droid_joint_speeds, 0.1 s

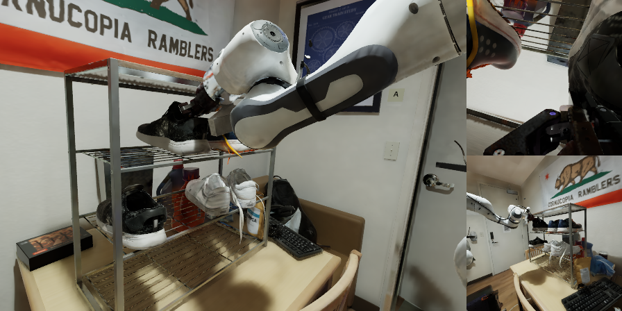R joints -74 -24 72 -120 -18 174 27, 706 54 533, 87 -27 -42, 18 95 -24, 7. Camera 191 497 541, 62 -77 -16, -77 -63 6

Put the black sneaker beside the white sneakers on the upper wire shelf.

[0.02, 0.05, 0.01, 0.02, 0.01, -0.09, -0.04, 1.00]
